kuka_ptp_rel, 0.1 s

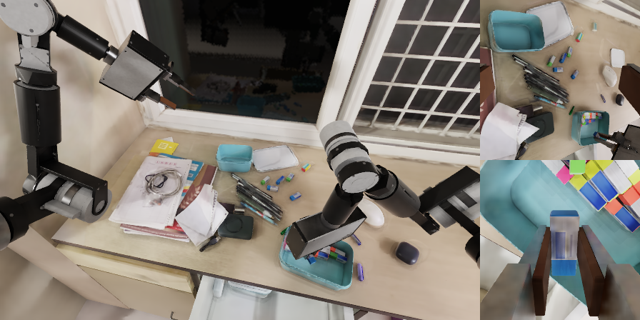R joints 164 -87 -141 -107 78 130 70, 380 -168 83, 6 2 -100, 37 -93 0, 14. L joints -150 -99 109 -99 -48 112 -52, 667 152 340, 26 -66 -70, -22 -75 63, 74. Torso joints 474. Base. Camera 134 2 629, 72 0 -69, 0 -100 0

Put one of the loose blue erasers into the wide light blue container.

R: PTP_REL {A1 -0.48, A2 0.33, A3 -0.60, A4 -0.11, A5 -0.60, A6 -0.63, A7 -0.40}
R: GRIP(0.0)
